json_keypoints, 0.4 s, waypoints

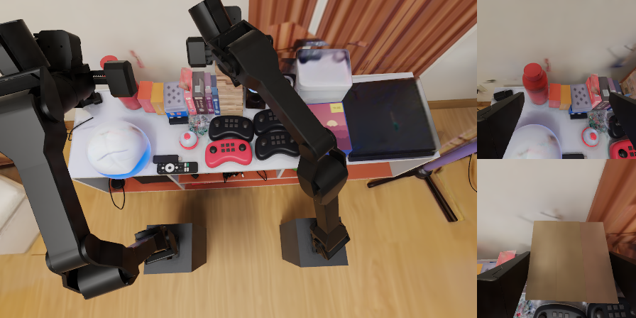R 463 20 298, 74 3 -68, 1 -100 -3, 69. L 355 288 370, 78 -2 -63, -2 -100 0, 85. Camera 12 13 810, 31 -1 -95, -4 -100 -1
{"right": {"points": [374.3, 17.2, 379.1, 462.2, 64.6, 299.3, 463.1, -24.0, 296.8]}, "left": {"points": [261.9, 290.4, 445.6, 354.0, 235.7, 370.3, 356.2, 340.5, 369.9]}}

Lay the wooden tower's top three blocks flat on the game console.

{"right": {"points": [348.3, -47.0, 437.2, 442.6, -14.2, 366.5, 444.9, -61.9, 363.7]}, "left": {"points": [261.7, 290.6, 445.6, 353.7, 235.9, 370.2, 356.0, 340.8, 369.9]}}
